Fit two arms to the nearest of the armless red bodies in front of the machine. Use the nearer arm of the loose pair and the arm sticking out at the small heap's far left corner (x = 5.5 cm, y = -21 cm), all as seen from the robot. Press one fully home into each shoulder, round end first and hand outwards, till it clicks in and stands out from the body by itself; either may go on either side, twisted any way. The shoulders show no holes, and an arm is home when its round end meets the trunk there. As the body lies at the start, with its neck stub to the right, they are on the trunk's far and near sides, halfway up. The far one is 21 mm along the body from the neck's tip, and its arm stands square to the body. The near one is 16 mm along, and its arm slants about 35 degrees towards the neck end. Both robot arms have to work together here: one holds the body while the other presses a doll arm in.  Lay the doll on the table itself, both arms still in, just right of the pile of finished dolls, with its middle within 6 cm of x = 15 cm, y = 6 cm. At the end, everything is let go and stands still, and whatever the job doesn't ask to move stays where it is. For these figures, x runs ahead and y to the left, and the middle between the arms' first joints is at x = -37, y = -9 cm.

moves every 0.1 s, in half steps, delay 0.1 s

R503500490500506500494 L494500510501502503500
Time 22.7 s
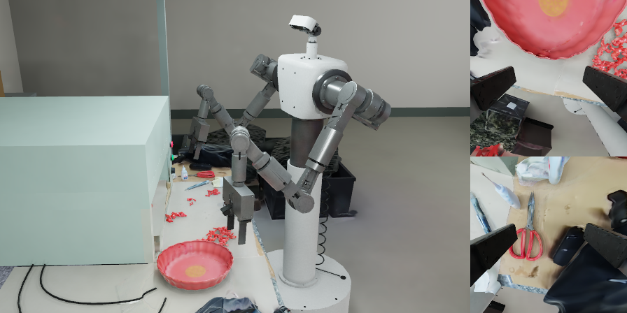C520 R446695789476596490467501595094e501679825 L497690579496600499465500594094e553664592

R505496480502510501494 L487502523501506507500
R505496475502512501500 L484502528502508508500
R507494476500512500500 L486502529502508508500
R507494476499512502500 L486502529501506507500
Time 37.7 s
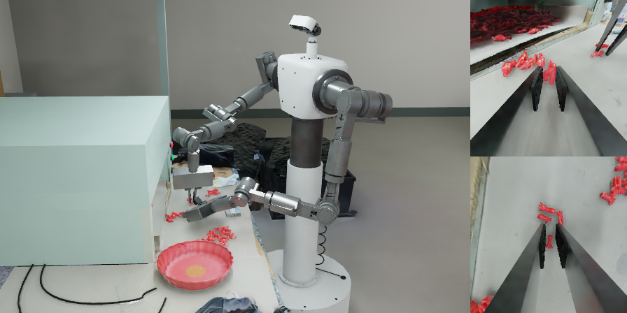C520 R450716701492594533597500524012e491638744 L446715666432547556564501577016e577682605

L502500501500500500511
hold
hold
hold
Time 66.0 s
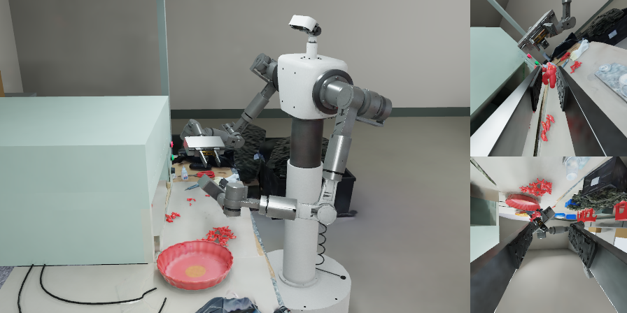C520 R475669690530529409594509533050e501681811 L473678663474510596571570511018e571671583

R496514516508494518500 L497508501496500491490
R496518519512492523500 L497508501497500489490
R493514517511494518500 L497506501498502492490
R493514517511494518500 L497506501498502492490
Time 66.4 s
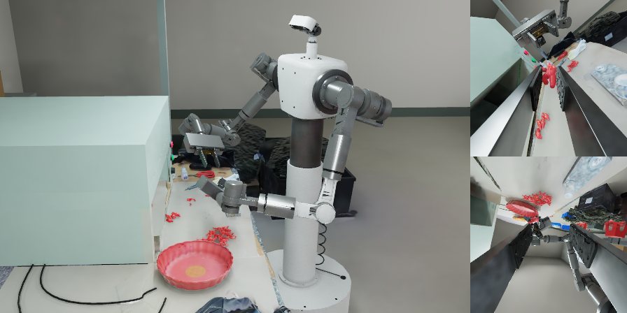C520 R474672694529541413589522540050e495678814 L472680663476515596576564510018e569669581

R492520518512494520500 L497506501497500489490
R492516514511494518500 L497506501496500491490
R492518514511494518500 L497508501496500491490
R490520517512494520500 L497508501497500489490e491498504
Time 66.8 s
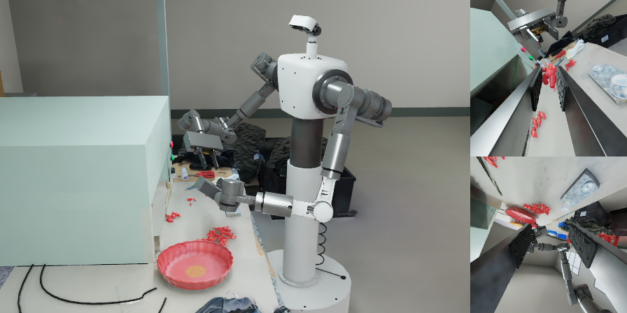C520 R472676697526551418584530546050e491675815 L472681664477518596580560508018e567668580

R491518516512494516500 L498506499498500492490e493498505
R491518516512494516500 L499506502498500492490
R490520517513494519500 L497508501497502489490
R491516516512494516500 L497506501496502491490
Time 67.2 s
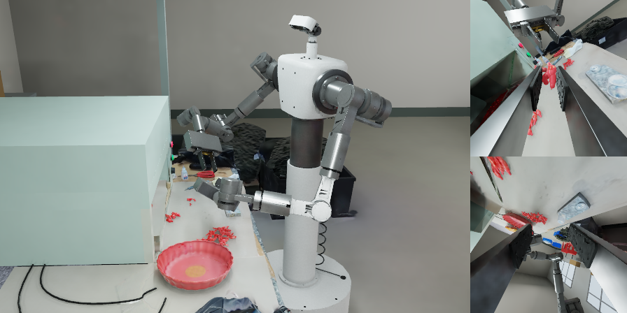C520 R471680701523562424577536552050e487673817 L471682664479521595584554506018e566667581

R491516516511494513500 L497504501498500492490
R490520517512494516500 L499508502496500491490
R491518516513496514500 L497506501496500491490
R492518514513494514500 L497506501498500492490
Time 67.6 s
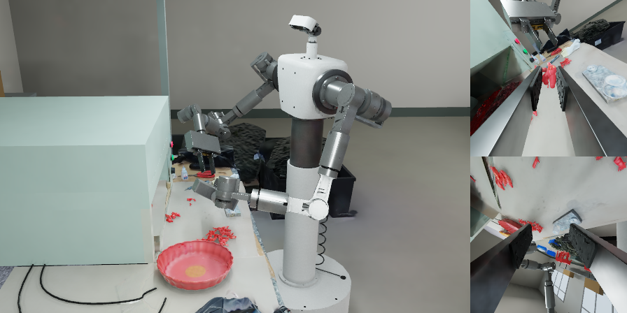C520 R469684704518570431571539559050e483670817 L471684664481525595587549505018e563665580

R490520517514494515500 L497508501497500489490
R491516516514494512500 L497508501496500491490
R491516516512494511500e492494489 L497506501498500492490
R491520516514494512500e492494489 L499506502497502489490
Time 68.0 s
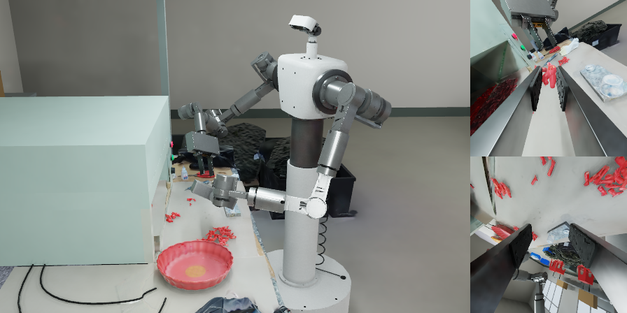C520 R467688708514578439565539565050e479668816 L470685664483528594590544504018e561663579

R494518515512496511500 L499506502496502491490
R492516514514494512505 L497506501496500491490
R490520517518492513505 L497510501497500489490
R494512510513494510500 L497506501498500492490
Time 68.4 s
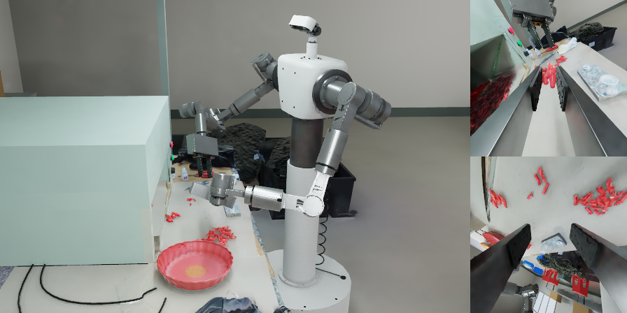C520 R465692712509585449559537572054e477666815 L470687664486531594593537502018e559662579

R494514510513494510500 L497504501496500491490
R492520514519490511500 L497508501495500488490
R492520514521488512500 L497510501496500486490
R493520512521490512500e494492462 L497510501496502486490
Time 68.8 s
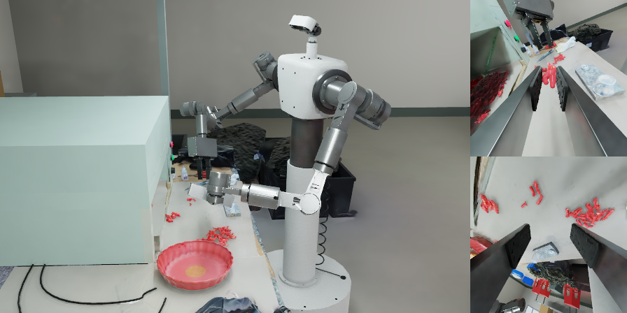C520 R464696715505592460551532580054e474663811 L470688664488534593595530501018e556660579

R497512505512494507500e505502471 L497506501498502492490
R501512503513492505500 L497504501498500492490
R496516507518490508500 L497508501497500489490
R495510504512494507500 L497506501498500492490
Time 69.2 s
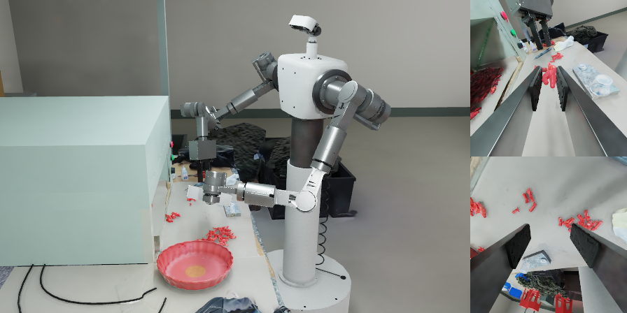C520 R463700717502596472545524586054e473661805 L469690664492537593597523499018e553658580

R498510503510494506500e506502473 L499506502498500492490
R498514503515490506500e508500465 L499508502496500491490
R502510501512492502500 L497506501496500491490
R502510501512492502500 L497506501496500491490
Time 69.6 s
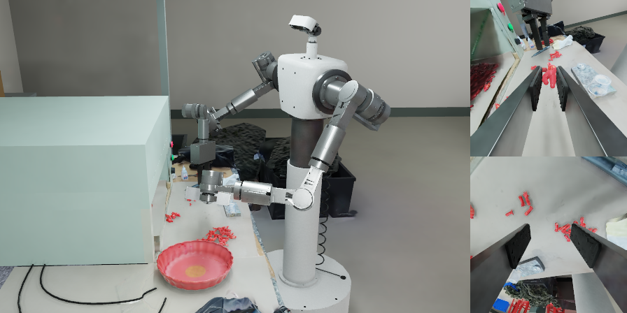C520 R463702717499598481539518591054e472660799 L469691665494539592598517499018e550656580

R499512502513490505500 L497506501496500491490
R500512500513490505500e510500466 L497506501498500492490
R500510500513492505500e514504467 L497506501498500492490e489498512
R501508498511492504500 L497506501498500492490
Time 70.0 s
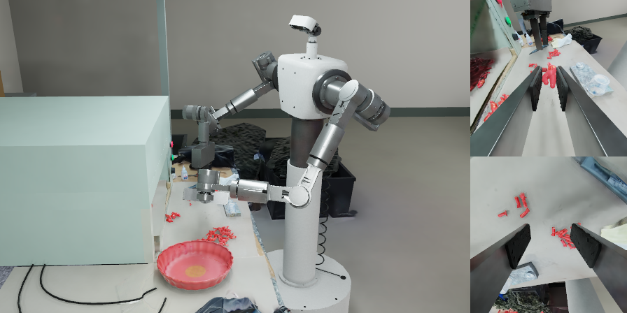C520 R462704718496600491532510594054e472659794 L469693665497541591599511498018e548654581

R500508500510492503500 L497504501498500492490
R500506500510494503500 L500504500497500494490
R500506500507496499500e514506480 L500504500497500494490
R501506498503498495500e518512485 L497504501498500495490
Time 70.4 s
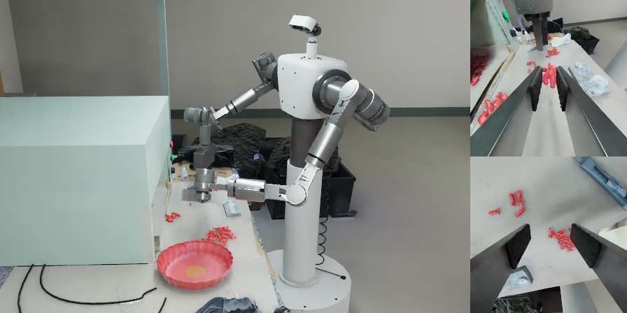C520 R462706718495600498527503596054e473658790 L468694665499542591600507497018e545653583

R503506499501500494500 L497504501498500495490
R500504500500500496500
R502506501502500497500 L500502500497500496490
R502506501502500497500 L498504499498500495490
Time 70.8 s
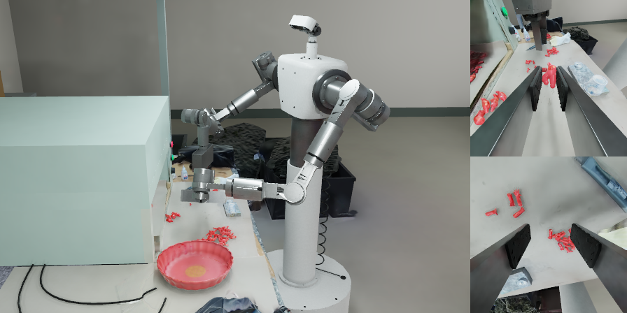C520 R462707718498600499527501596054e475659788 L468694665501543590600504497018e544652583

Re515508490
R500502500e518512489 L499502502
R501504498
R500504500 L498502499
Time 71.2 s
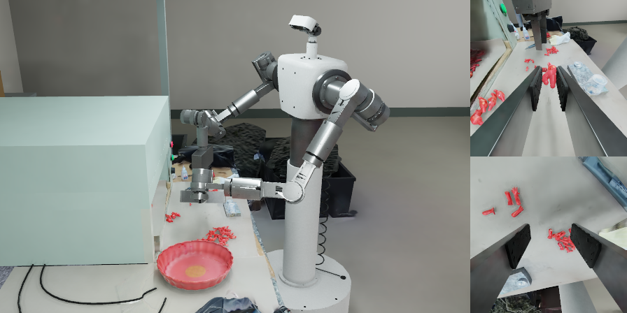C520 R462708718499600500527500596054e477660787 L468695665502543590600502497018e543652584

R500506500 L498504499
R500506500 L499504502
R500504500 L499504502
R500504500e513510493 L498504499
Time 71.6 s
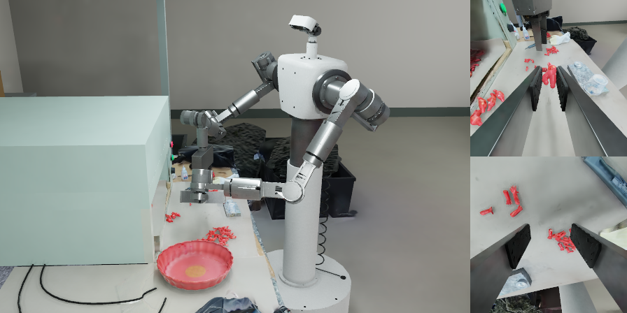C520 R462709718500600500527500596054e478661786 L468695665502543590600502497018e543652584

Re513508493
hold
hold
hold
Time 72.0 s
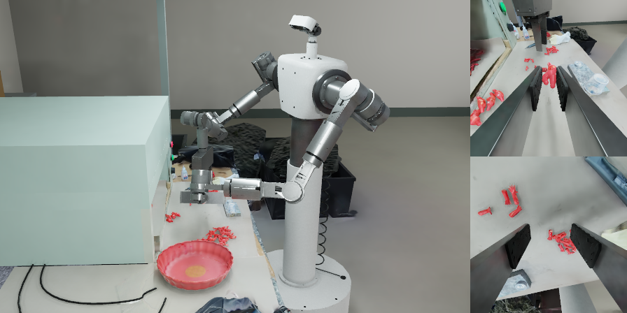C520 R462709718499600500527500596054e479662786 L468696665502543590600501497018e543652585

R500506500501494498475
R501512498501490498476
R503514499500492500491
R502512501500492500500
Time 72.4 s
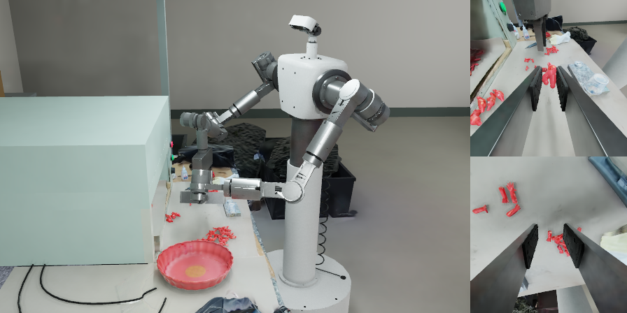C520 R462711718500600500523500597033e479662786 L468696665502543590600502497018e543652585

R500506500
R501506498500496500480e513510498
R501510498500496500480e515512497
R502510501500496500492
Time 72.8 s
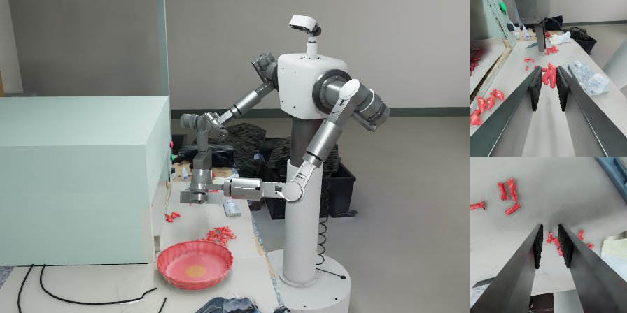C520 R463713718500600500519500598017e480663786 L468696665502543590600501497018e543652585

R502508501500494500500
R500508500
R500506500
R500504500
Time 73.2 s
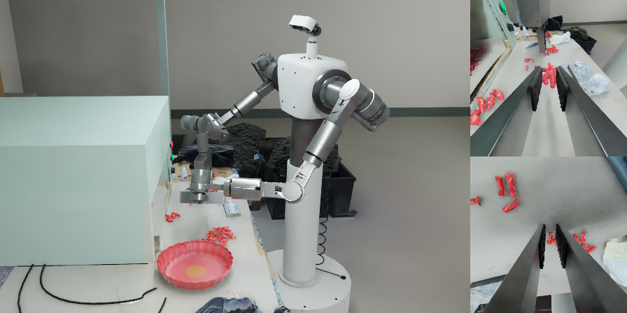C520 R463714718500600500516500599013e481664786 L468696665502543590600501497018e543652585

R500506500
R500506500
R500504500
R500504500e511508497
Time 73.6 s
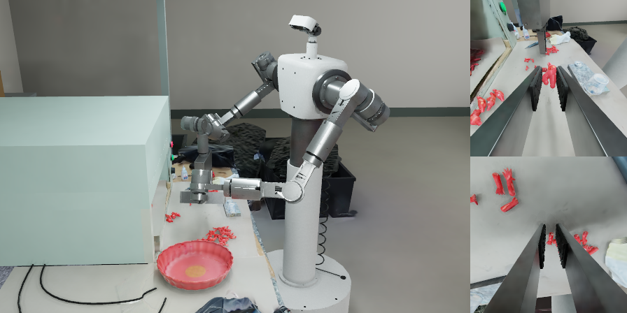C520 R463715718500600500516500599013e481664786 L468696665502543590600501497018e543652585

R501506498e514510496
R502504501
R500502500
R500504500
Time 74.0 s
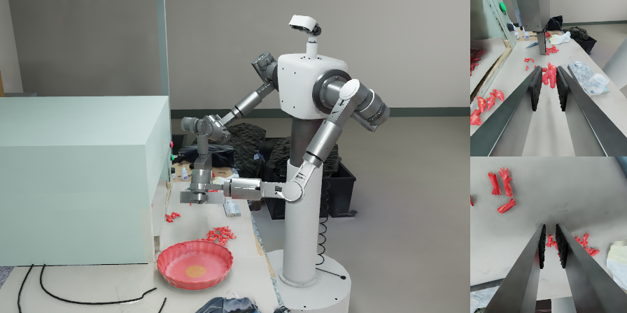C520 R463716718500600500516500599013e483665786 L468696665502543590600501497018e543652585

R500506500
R500506500
R500504500
R500504500
hold
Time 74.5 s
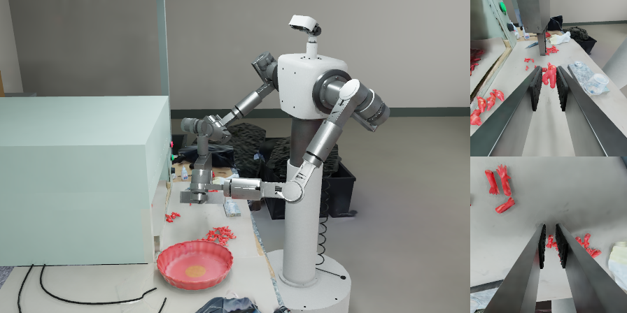C520 R463717718500600500516500599013e483666786 L468696665502543590600501497018e543652585

hold
hold
hold
R500500500500498500488
R500500500500498500488
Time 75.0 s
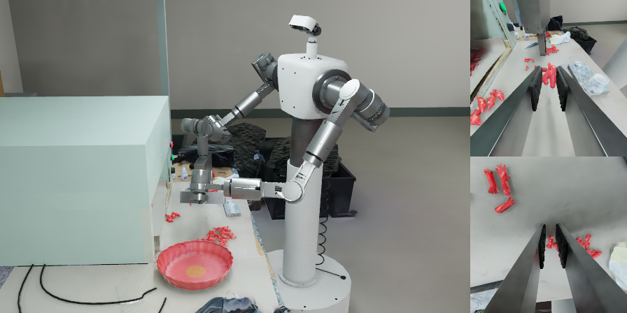C520 R463717718500600500516500599013e483666786 L468696665502543590600501497018e543652585

hold
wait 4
R499496493
R500490488
R499492486
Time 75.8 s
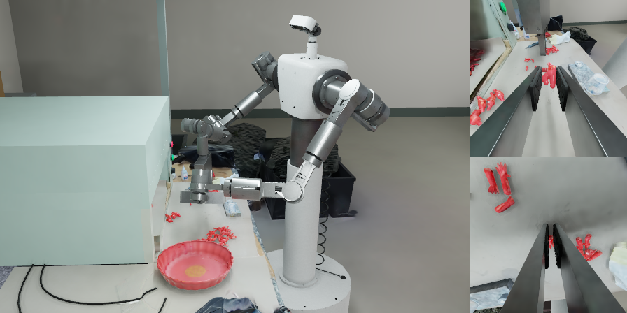C520 R463717717501600500515500599005e483665786 L468696665502543590600501497018e543652585

R497496485
R499502486
R499504486
R499502493500500500514
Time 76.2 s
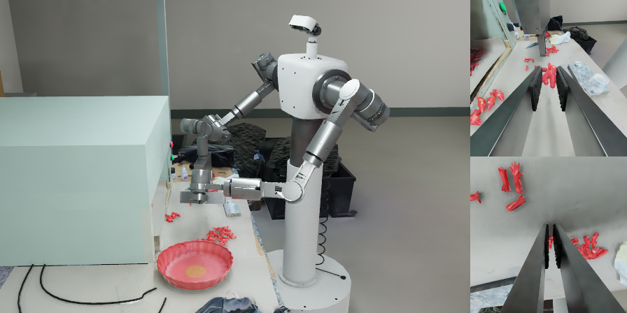C520 R463717714501600500515499599005e483664783 L468696665502543590600501497018e543652585

R499500497500500500512
hold
hold
hold
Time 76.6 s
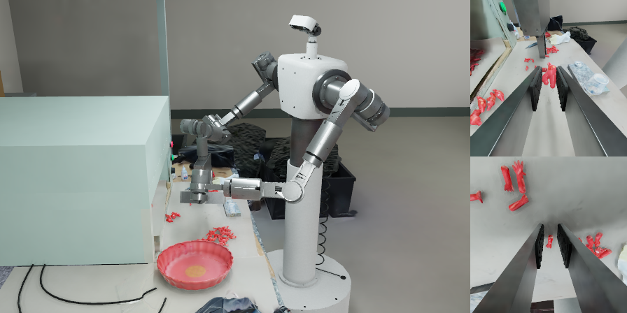C520 R463717714501600501516499599017e483664782 L468696665502543590600501497018e543652585

hold
R505488498500506500500
R513478498500514500500
R510484499500510500500e515506490
R508492498500506500500e517508491
R511496497
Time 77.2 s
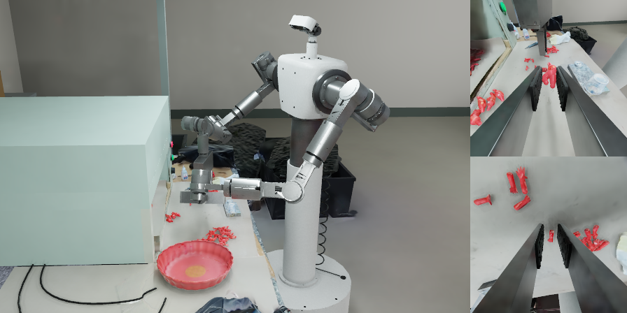C520 R464714713500600500522500598017e484664781 L468696665502543590600501497018e543652585

R509496496500504500500
R508498498500506500500
R508496498
R507496499500504500500
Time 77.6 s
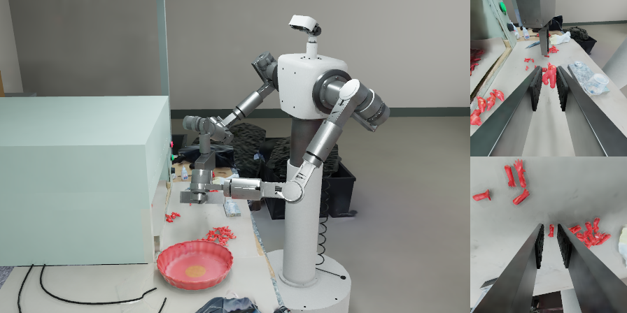C520 R466713713500600501525499597017e486665779 L468696665502543590600501497018e543652585

R505498498
R505498498
R505498498500502500500
R503498499
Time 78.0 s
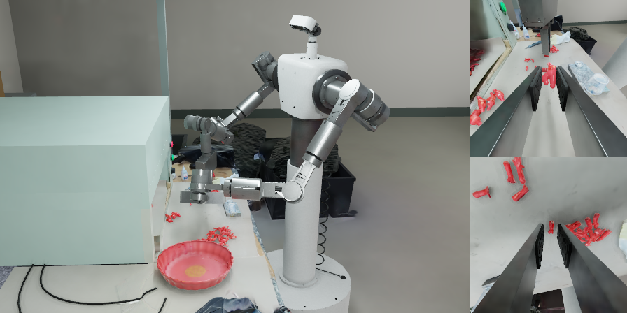C520 R467713712500600501526499597017e487665779 L468696665502543590600501497018e543652585

R503502499
R503504499
R503504499
R502504501
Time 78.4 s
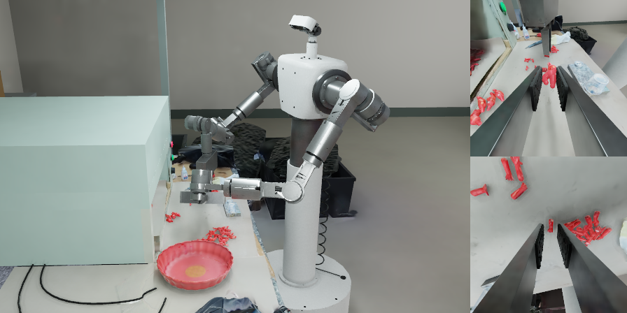C520 R468713712500600501527499596017e487665779 L468696665502543590600501497018e543652585

R502504501
R502506501
R501506498
R501504498
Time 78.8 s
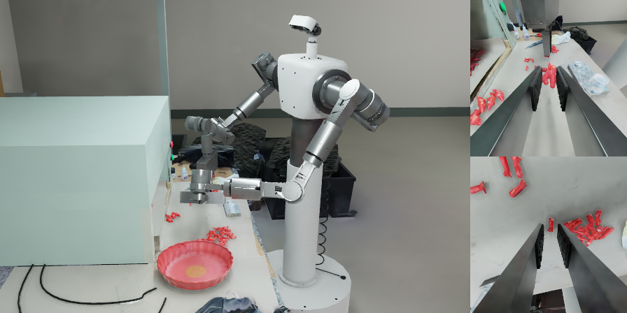C520 R468714712500600500527499596017e487666779 L468696665502543590600501497018e543652585

R503504499
R502502501
hold
hold
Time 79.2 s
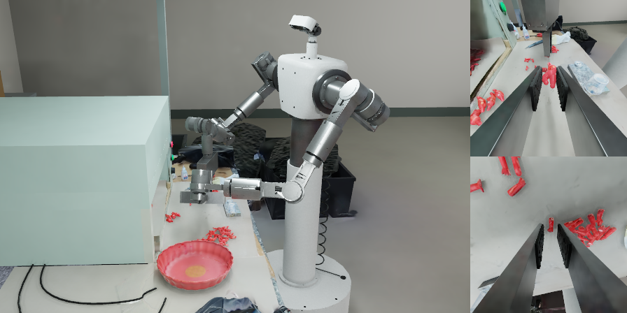C520 R468714712500600501527499596017e488666779 L468696665502543590600501497018e543652585

hold
R500502500
R502506501
R502506501
R502506501500498500500
R502504501
R503504499
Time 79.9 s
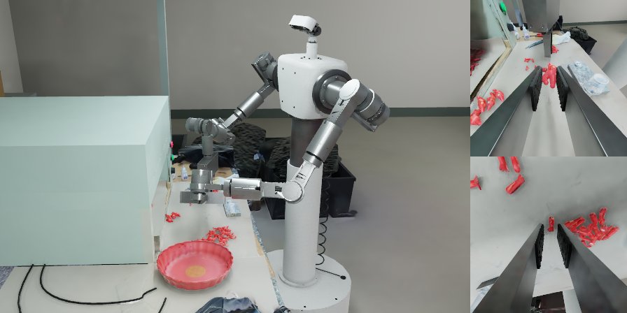C520 R469715712500600500527500596017e488666779 L468696665502543590600501497018e543652585

R500504500500498500500
R500504500
R500504500
R500506500
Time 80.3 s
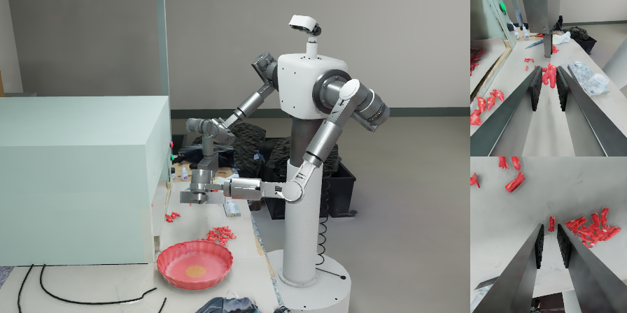C520 R469716712500600500526500597017e488667779 L468696665502543590600501497018e543652585

R500506500
R502506501
R500504500
R500504500
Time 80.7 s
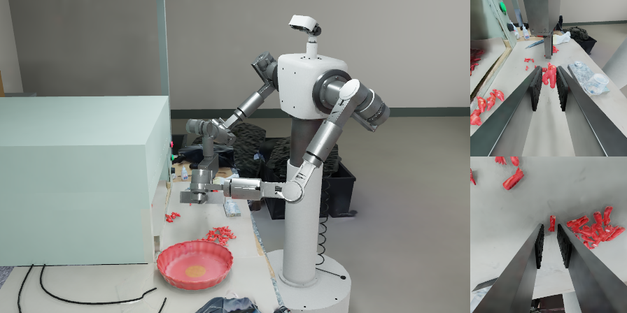C520 R469717712500600500526500597017e489667780 L468696665502543590600501497018e543652585

hold
hold
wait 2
R500502500500500500483
R500502500500500500483
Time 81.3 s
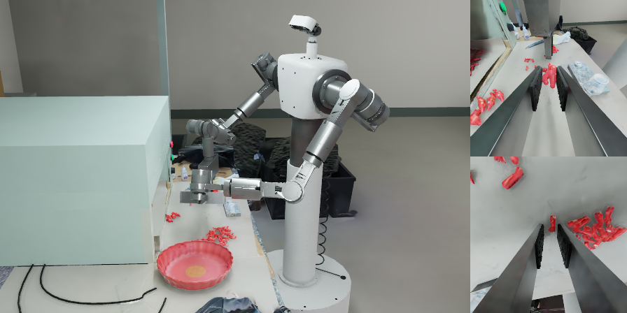C520 R469717711500600500526500597017e489667780 L468696665502543590600501497018e543652585

R500500500500500500494
R500500500500500500494
R500500500500500500494
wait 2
R502492501
R502484501
R502482501
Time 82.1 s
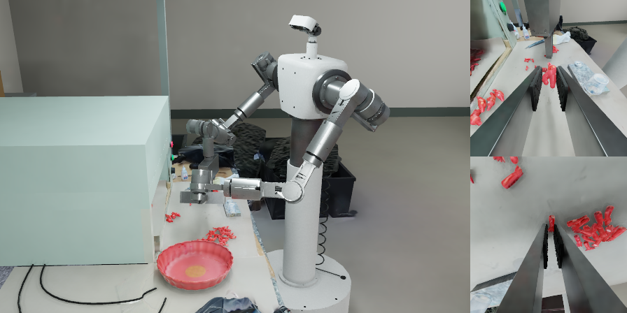C520 R469717712500600500525500597007e489667780 L468696665502543590600501497018e543652585

R502480501
R505476498496496500494
R509476496494492499494
R512476495494490499494
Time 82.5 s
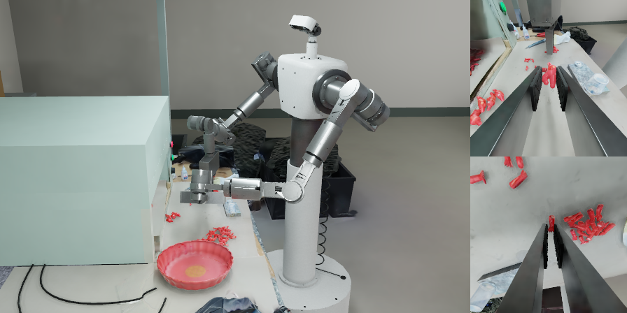C520 R470712712500600499523501597007e488666779 L468696665502543590600501497018e543652585

R513474498493490501494
R513474498493490501494
R511476497494492499494
R510478490494492499494
